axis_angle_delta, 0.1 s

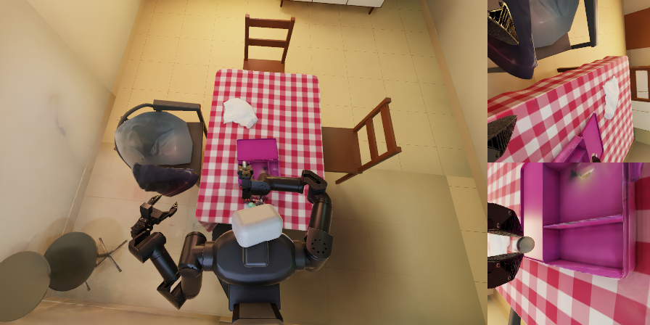R 491 22 126, 63 3 -78, -4 100 1, 20. L 273 442 204, 75 -32 -57, -38 -92 1, 92. Camera 74 45 1368, 33 -1 -94, -1 -100 1

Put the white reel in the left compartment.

right position: 1.6 0.5 -3.5; rotation: -0.63 -0.65 0.42 1.3; gripper: 0.0
